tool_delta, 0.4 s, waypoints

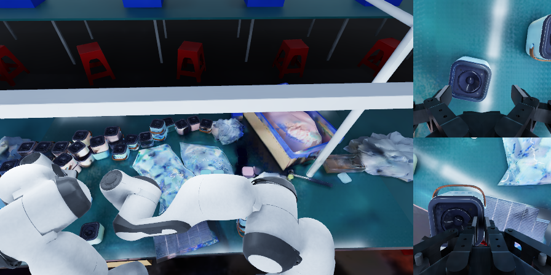R -272 880 325, 2 100 5, 86 -4 52, 9. L -654 973 445, 0 100 0, 18 0 -98, 85. Camera 1114, 1 76 65, 100 -1 0

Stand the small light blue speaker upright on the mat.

R496490497505496498491 L500500500500500500500
